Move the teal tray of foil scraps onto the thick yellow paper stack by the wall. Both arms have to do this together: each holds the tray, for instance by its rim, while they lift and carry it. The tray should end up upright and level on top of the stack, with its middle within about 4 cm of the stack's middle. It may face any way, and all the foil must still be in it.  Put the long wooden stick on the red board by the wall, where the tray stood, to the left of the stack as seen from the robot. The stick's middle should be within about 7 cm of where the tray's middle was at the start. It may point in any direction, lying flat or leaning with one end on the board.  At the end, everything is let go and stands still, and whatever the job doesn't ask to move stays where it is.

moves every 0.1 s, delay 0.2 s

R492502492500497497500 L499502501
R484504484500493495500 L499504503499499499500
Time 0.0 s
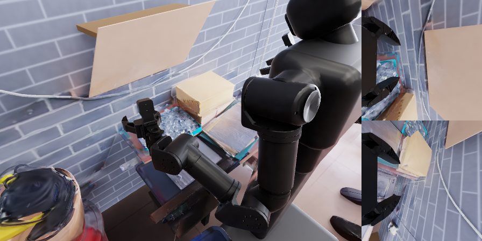C543 R600650508433557548557498582094e677640414 L453650422459526588591504541095e550648323

R476505477500490493491 L498507504498499499494e488496488
R475506474500489492491 L498506505499499499494e485494484
R474504475500489493492 L499509502498500499495
R474505475500490493490 L500510504498500498492
R473505475500489492493 L498510505497499498494
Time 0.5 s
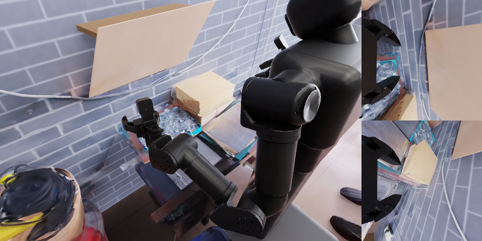C543 R590653497434565537544493590086e680638423 L452653423458528587590504542089e546647320

R473504474500489492495 L497509506498498499500e486496492
R473503475501489493492 L497509507498498499492e484495490
R472505474502487495494 L498514506496499498493
R484503484500493494495 L499509504498500498495
R486503485499495493500e500468563 L498506504499499499500
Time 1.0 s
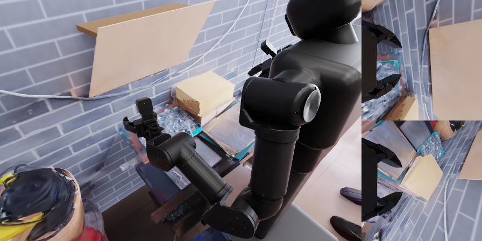C543 R577656484436573526524487596075e678636439 L451658426457533584589503545079e542646319

R480504480499493490493e492458581 L497509505498499498493
R475501476500491488494e478454591 L497512508497499498493e487498500
R473498470500488487495e466455590 L495511508497498498494e486497499
R471497466500486485492e452456585 L497512507497499498491
R470498465500485484493e441459577 L497511508498499498493
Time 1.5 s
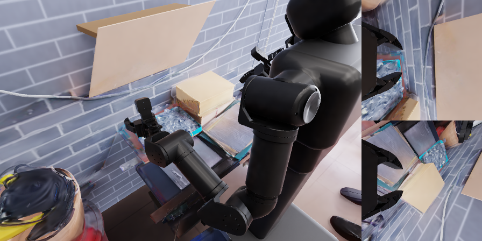C543 R568660476439577518513487598068e672630455 L449662429456537582588502547071e538646320

R471500468501485484495e436462565 L496511507498498498495
R472502472502485484492e434465552 L496511507497498498491
R472505476502487487493e438471537 L497512508497498498493e491499505
R473506479501489491495 L497511508498498498494e490499505
R476507478501489491492 L497512507497499498490
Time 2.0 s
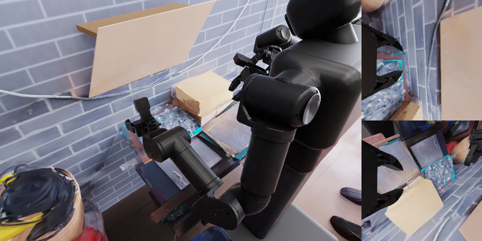C543 R555661461454588506488487599057e649617477 L448668432455542579587501549060e534646324

R474507477501489491494e448479510 L496513507496498498492
R477507480501490492495e455477508 L496511507497498498494
R477508483501489492492 L497511508497498497489
R475510481500487490493 L496514508496498497491
R481507486500491492495e461475499 L497509507497498498493
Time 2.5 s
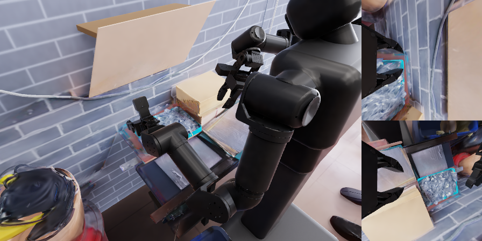C543 R543665449467594498468491594049e624608482 L446674435454549574585501552049e531646328

R480508491502492494494 L497510507498498498495
R476514489501491493495 L496512508498499498500e492499507
R480511486500492494500 L497511506e491498504
R481515496501495496500 L497509505498499499500
R478523500501496497500e477482492 L497511505
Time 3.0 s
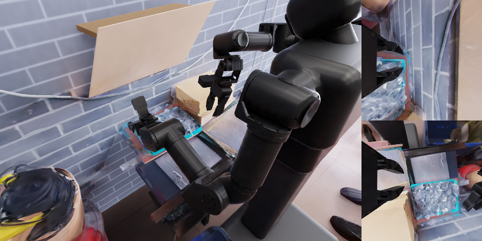C543 R532671441480598493452497588040e605599479 L445680439454553571584500554040e528646333

R478524498501496497500e476478492 L497511506498499499500
R486516505502497498500 L498508504
R490514505501498498500 L499505504499499499500
R490515506501498498500 L498506503
R491514505e487488493 L498506503499499499500e494498502
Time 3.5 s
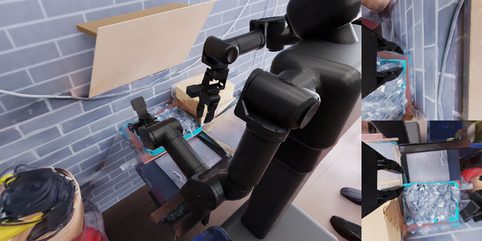C543 R523680441485599492447499585040e595593474 L443684441454556569583501555040e526646335

R493511505501499498500e490489495 L499505502e493498501
R494509507 L498504501499499499500
R494508503500499499500 L499504501
R496506503 L499502502
R496505503501499500500 L500502501
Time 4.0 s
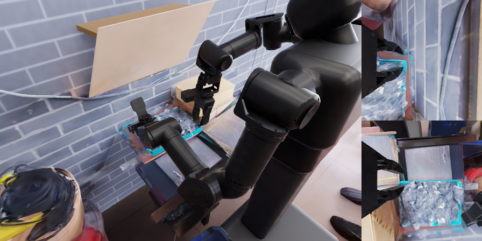C543 R520686442488599492445500583040e591590472 L443686441454558567583500556040e524646336

R496505502 L500502501499500499500
R496505501500499499500 L500503501
R497505502 L499502502
R498502502
hold
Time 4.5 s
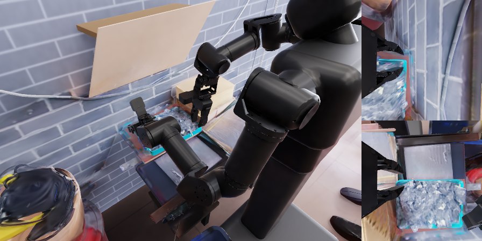C543 R518688443489599492444501583040e589591470 L443687442454559567583500556040e524645337

hold
hold
R501508500 L501509500
R503517499 L502518499
R504524498 L503524498
R503524498 L503525498
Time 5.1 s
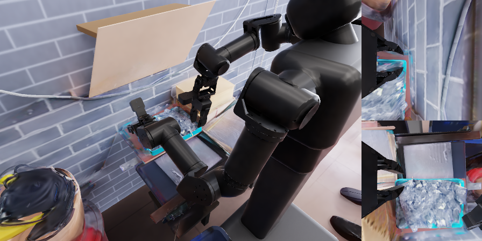C543 R518691444488599492444500583040e589592469 L442690442454558567582500557040e524646338

R502519499 L502520499
R502515499e503516496 L503516499
R501508499500500500460e503512498 L502509499500500500460
R502504496499500500460 L501504500500500500460
R501500499500500500470 L501502500500500500470e497498497
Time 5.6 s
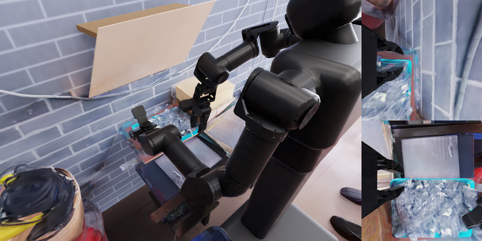C543 R519699443489599492443500582030e589597468 L443698442454558567582500557030e525646338

R500500499500500500490 L501501500500500500489e496498497
hold
hold
hold
R498489497 L498489497
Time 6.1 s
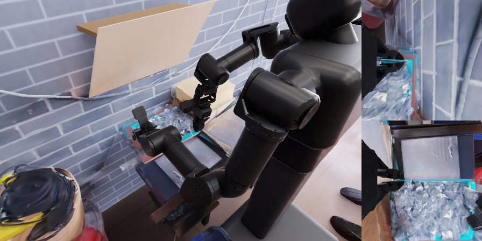C543 R519699443488599493443500582003e589597468 L443698442454558567582500557003e524646337

R496478495 L496478495
R491468495 L491466495
R489464496 L489462495
R492477498 L492474497
R494491500 L494487500
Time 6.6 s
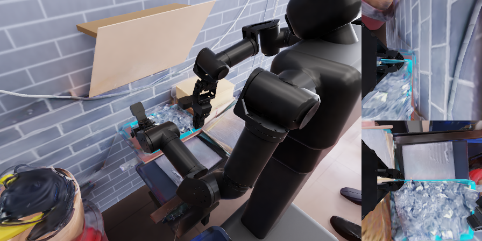C543 R517689441490599492443501583003e588595468 L442689439455560567583499556003e523645335

R499498500 L498498500
L499498500
L499498500
L499498500
L499498500
L499498500
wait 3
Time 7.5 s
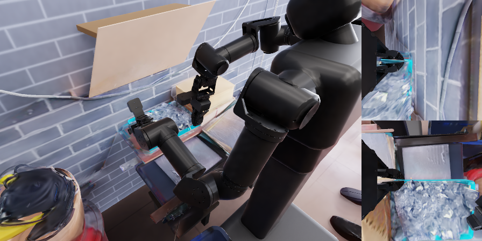C543 R516687441489599492443500582003e588591468 L440686439454558567582500557003e521644335

hold
R499489499 L499489500
R498477499 L499477499
R496460499 L496458499
R496450499 L496447499
R494445500 L495441500
R495444500 L495440500
R508452511e510461512 L507448509
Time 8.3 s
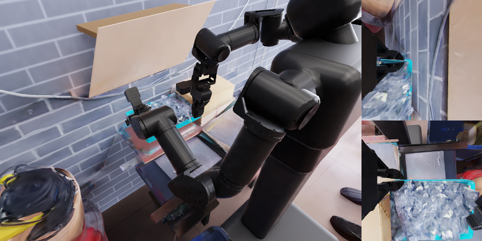C543 R516668440489599492443501582003e589582471 L440667438455559566583500556003e518643338

R519459522500499501498e523460521 L519455519500499501497
R526478529 L527475525
R526494528 L526488525
R528503527500499500498 L528499524500499500497
R518503518e520484511 L518499516
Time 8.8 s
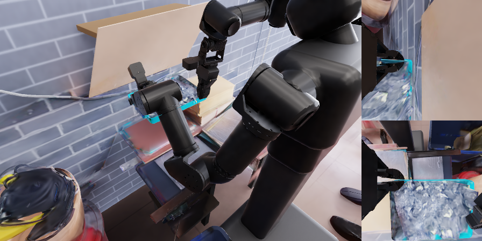C543 R524651448488599491443501582003e597568478 L449651446453559566582501558003e517642349

R519502518e519482509 L518499516e505501507
R523502524502498500498 L522499519e506502509
R529503528 L528501524500500500497
R519503517 L518501515
R518503516 L518500515
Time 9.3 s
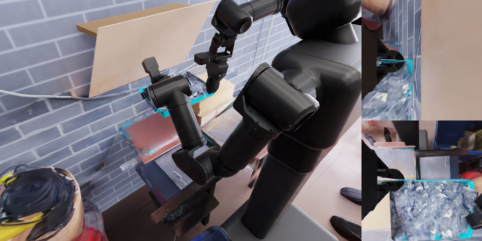C543 R535652459488599491441500581003e610563485 L460651456452559565581501559003e522644356

R522503522500499500498 L522500519500499500497e507501510
R530504527 L529501524e508500512
R519503517 L518501515
R519503517 L518501516500500500497
R523503523500499500498 L522501520
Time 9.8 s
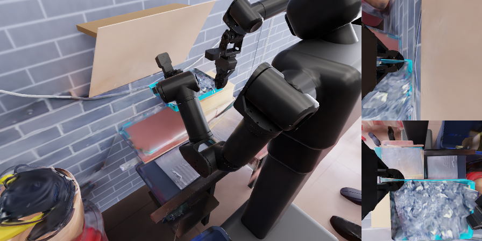C543 R545653468488599490440500580003e623562489 L470651464451559564580501560003e527645362

R530503527 L529502524500499500497e509499513
R519503517 L518501515e499498505
R518503517500499499498 L517501515
R522503522 L521500519
R530504526 L529501525500500500497
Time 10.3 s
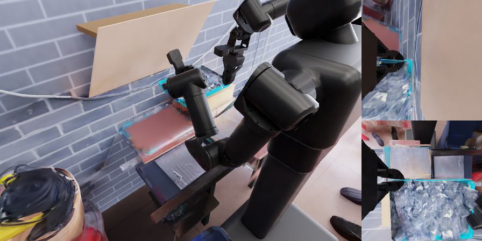C543 R554653478487599490438500579003e635560491 L479651472449559563579502561003e531645367

R520503516 L519501516
R520504517500500500498e523506500 L519501516500499500497e497497506
R522504522e528508499 L522501519e494495507
R526506521499500500498 L525504521
R519505516 L518503515
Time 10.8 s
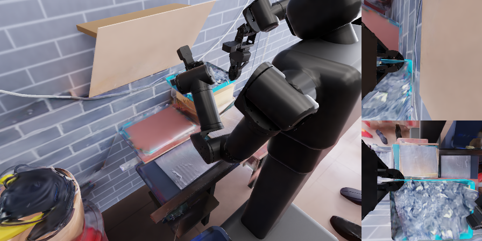C543 R566654489487599490437500578003e647561491 L491652481448558562578502563003e533644371

R513510511 L512507510e492497502
R508514507 L507512507e488498497
R507516505 L506514505
R506514504 L505511504
R506512504 L504509504e489497498
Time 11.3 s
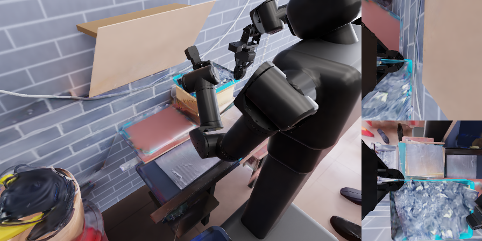C543 R571658494487599490437500578003e654563490 L496656486448558562578502563003e530643372

R506510503 L504508503e484496497
R504509503 L503506503
R504508503 L502505503499500500497
R504508503 L503506503
R504508504 L503505503e485494499
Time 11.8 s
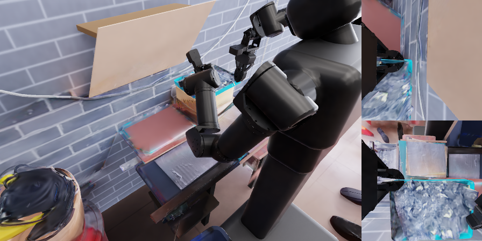C543 R573662495487599489437500578003e655565490 L498660487448559562578502563003e526642370

R504507503 L502504502e480493497
R503504502 L501501502
R502503501
R502503501
R502503501
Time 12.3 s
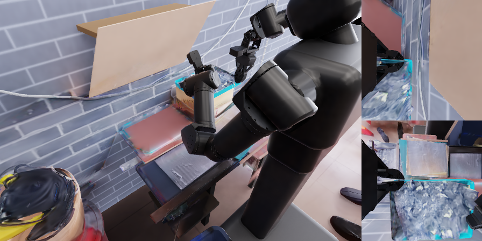C543 R573663496487599489437500578003e655565490 L498661488448559562578502563003e522640370

R502503501
R502502501
R501502501
R501502501
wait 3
R501500500500499500524 L500500500500500500523
R501500500500499500524 L500500500500500500523
R500499499500500500520 L500500500500500500519
R498498498500499500508 L500500500500500500508
R498498499
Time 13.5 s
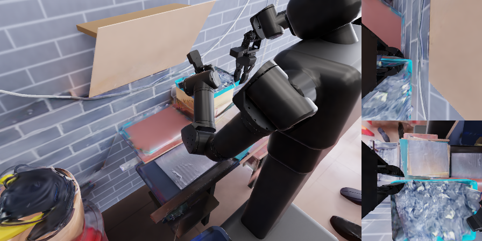C543 R574664496488599490437500578024e655566490 L498661488448559562578502563023e522640370

R498498499
hold
hold
R500488498500500501500 L501490497
R502476497499500502500 L502479494
R510477490498500504500 L499470488
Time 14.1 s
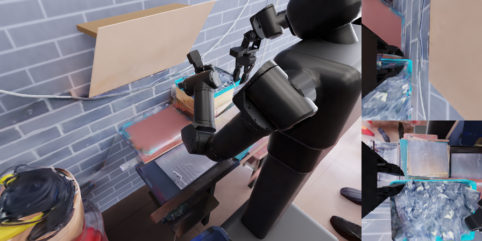C543 R574662495488599489436500577025e657565489 L499660487448560561578503563025e521640370

R518484482498500506500 L496468483e486496493
R520490479498500505500 L494473482e484495492
R520501479498500505505 L488483478
R522511478498499505505 L484491473
R526516475497499505500 L480496469
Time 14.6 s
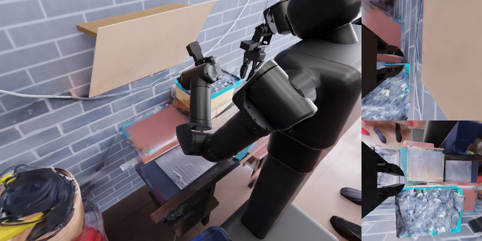C543 R581655488479597487437497577026e671566485 L497647480449559562578502562025e517639367

R516511482498500503500e524516487 L488498481
R516512482497500503500 L488499480
R519513479497500504500 L486500474
R526517473496500504500 L480499469
R516511481498500503500 L489500481
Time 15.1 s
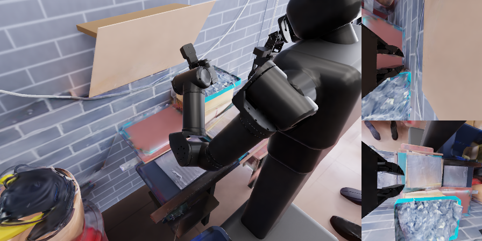C543 R591661479471594483436494577030e686574476 L489646467448559562578502563025e513639357

R517512481497500503507 L489499480
R520514479498499505507 L487499475
R527518473496500504505 L480498469
R517512481497501502500 L489500480
R516512482497501503500 L489500480e500499481
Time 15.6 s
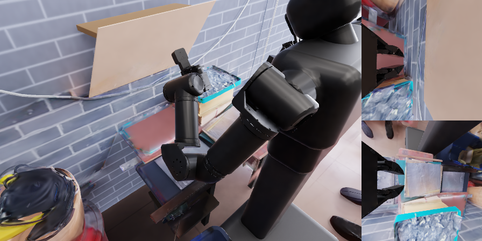C543 R601667469464591480436491576036e699580463 L481645455448559562578502563025e509638344

R519515479497499505500 L487499475e499497475
R525520473496500504500e518494470 L480498468
R517514484498501502500e509492485 L488500480
R517515485 L489500480
R519519482499500501500 L487499475
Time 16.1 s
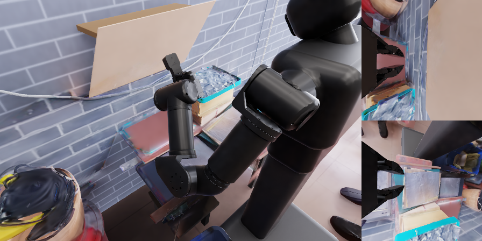C543 R609673460458588477436490576036e708581450 L474644444448559562578502563025e507635332

R523523475 L480498468
R516516484 L488500480
R514516484 L489500481
R514518484499500501500 L490499479
R516519481 L486499477
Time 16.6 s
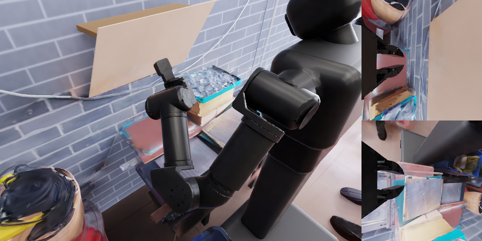C543 R615681452457587477436488576036e710579445 L468643434449559562578502562025e506631321

R514516486 L490500482
R511512489 L492500486
R507507493e499496504 L494500488
R503503497e499496504 L495500490
R502501499 L496500491
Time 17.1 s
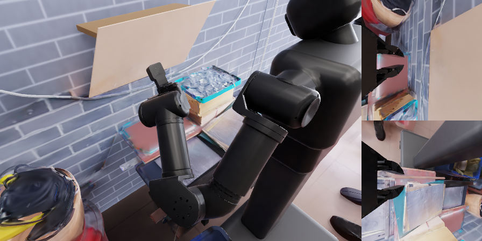C543 R621688446456586476437489577036e711578444 L463643425448559562578502563025e507628313

L497501493
L498501494
L498501494
L497500494
L497500494
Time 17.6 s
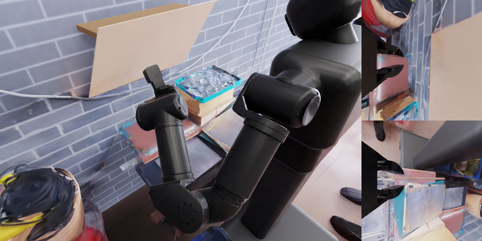C543 R621688446456586475436489576036e710578445 L461642422448559562578502563025e508627310

L499501496
L501501498
hold
hold
hold
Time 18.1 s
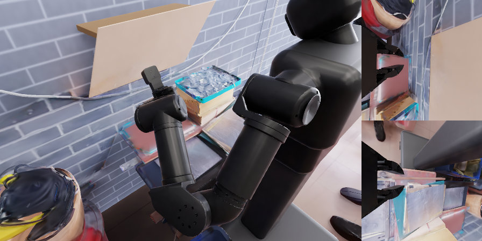C543 R621688446456587475436490576036e710578446 L461642421448559562578502563025e509626308

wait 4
R501509501500501501500
R503517501
R505527501499500500488
R504531502500500500488
R504528502500500499490
R503522499
R500516500
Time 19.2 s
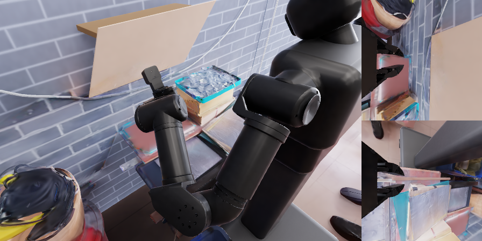C543 R623700447455586476438490578025e705581454 L461642421448559562578502563025e509626308

R500512500
R500506501500500500476
R500502501500500500476
R499500501501500500484
R499500501501500500487
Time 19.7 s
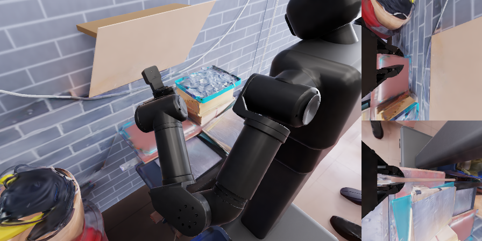C543 R623705447456586475438490578013e701582461 L461642421448559562578502563025e509626308

R499500501501500500487
R499500501500500501487
R499489500
R500478500
R497461501e523485463
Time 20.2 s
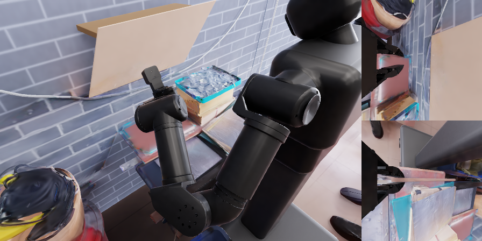C543 R624704446456586475437490577013e703581458 L461642421448559562578502563025e509626308

R497451501e522479460
R498454500
R498462501
R498479501
R499493500
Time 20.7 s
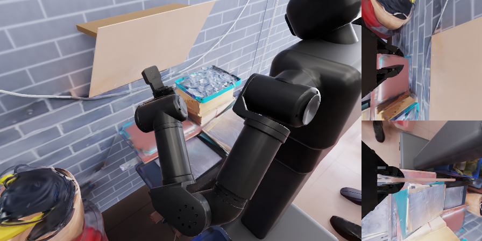C543 R623684447455586475438490578013e711575443 L461642421448559562578502563025e509626308

hold
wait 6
R488500499500503500490
R476501498500505500490
R465500495500506500490
R463500495500508500490
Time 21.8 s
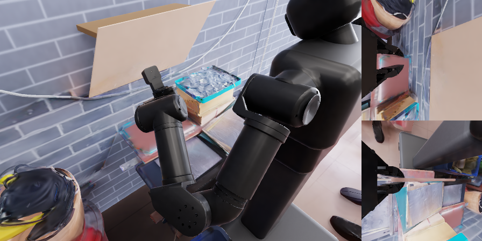C543 R619682447455586478441490580013e710575444 L461642421448559562578502563025e509626308

R462499494500507501490
R462500495500507501490e469511550
R462501496501507500490e459507556
R463501496501506500490
R478500497
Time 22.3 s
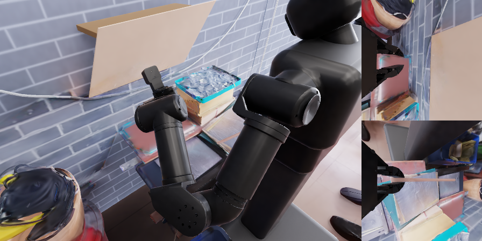C543 R600683445451586485455490589013e698581463 L461642421448559562578502563025e509626308

R478501500501504500490
R470502500501508499490
R462501498501507500490
R477502500501504500490
R477502500501504500490
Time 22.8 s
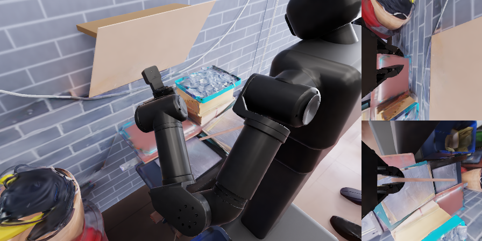C543 R585683443450586491466490593013e678584481 L461642421448559562578502563025e509626308

R470502499500507500490
R461501497500507501490
R477501499501505500490
R477501499501505500490
R470502499500507500490
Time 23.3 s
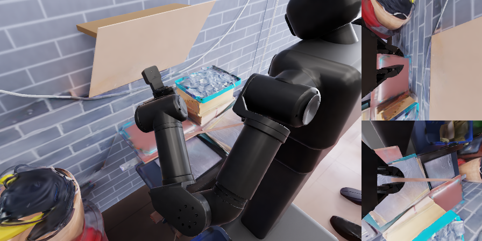C543 R572684441449586496475490596013e659589488 L461642421448559562578502563025e509626308

R461502498500508501490
R477502500501505501490
R477502498501505500490
R470502498500507499490
R461501497500508501490e468520494
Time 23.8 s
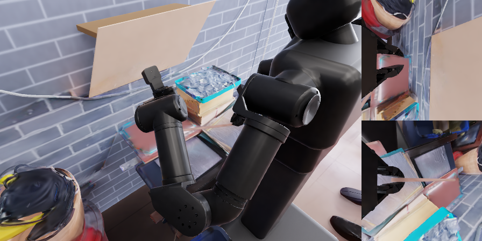C543 R559685441450587503487490599013e644595489 L461642421448559562578502563025e509626308

R477501501501506501490e484516494
R478503498500506500490
R470504499500509500490
R461503498500510500490
R477503500500506500490
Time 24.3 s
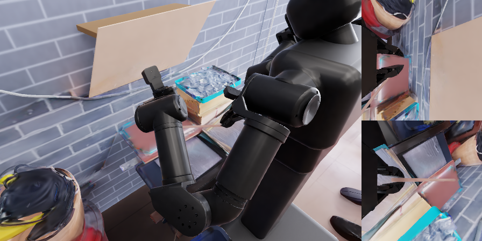C543 R543685439450586509500490599013e632601486 L461642421448559562578502563025e509626308

R476503501500503500490e484511492
R471507501500504500490
R463506500500504501490
R478505501
R479508504
